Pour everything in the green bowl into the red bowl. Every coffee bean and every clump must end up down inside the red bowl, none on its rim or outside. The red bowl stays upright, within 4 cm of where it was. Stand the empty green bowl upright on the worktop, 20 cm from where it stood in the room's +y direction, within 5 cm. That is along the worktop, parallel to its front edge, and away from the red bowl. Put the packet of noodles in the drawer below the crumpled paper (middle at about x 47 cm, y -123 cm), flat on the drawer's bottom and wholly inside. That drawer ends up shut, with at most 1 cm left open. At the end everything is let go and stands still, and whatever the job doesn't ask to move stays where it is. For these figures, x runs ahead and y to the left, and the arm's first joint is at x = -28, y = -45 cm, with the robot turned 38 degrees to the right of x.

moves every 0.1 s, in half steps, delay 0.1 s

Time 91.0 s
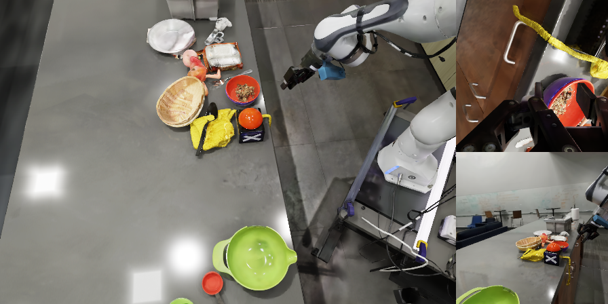C563 R554733437444582488428445458038e650608376

R481546605500514516500
R479548607502514516500
R479548607502514516500
R479550607502516516500
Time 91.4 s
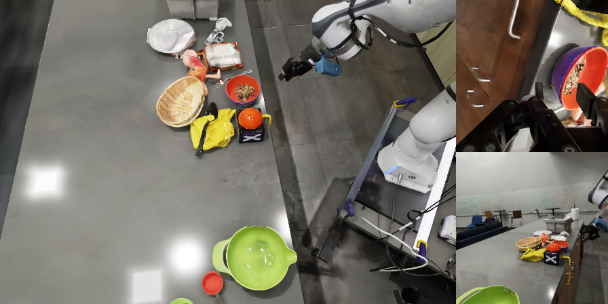C563 R553736449438578493429440464038e646610385

R479550609502516516500
R481552609502516516500
R481552611502516516500
R481554611504516516500
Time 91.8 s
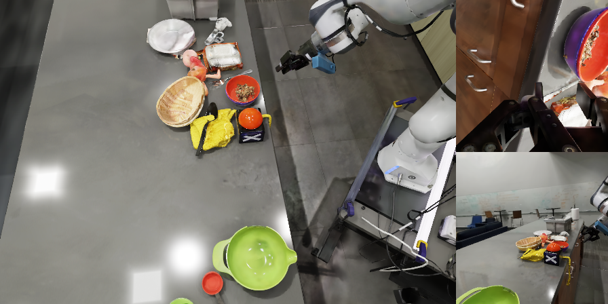C563 R552741464431572500431434471038e642614397

R481552611504516518500
R481552611504516518500
R481552611502516518500
R481552609502514518500
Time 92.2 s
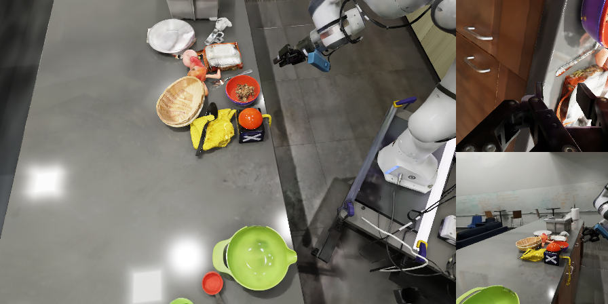C563 R552746477427568507433430476038e639618406

R479550609502514520500
R479550609502514520500
R479550609502516520500
R481552609502516520500
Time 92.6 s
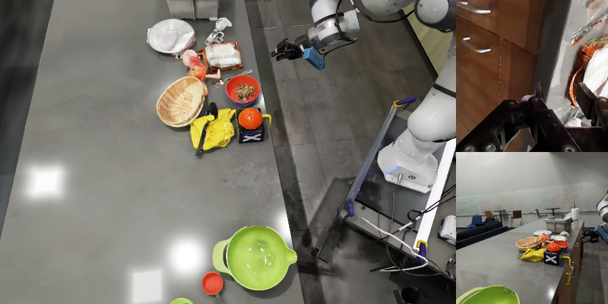C563 R550750491423562514436425481038e637624416

R481552611504516520500
R483552611504516520500
R483552611504516520500
R483552613504516520500
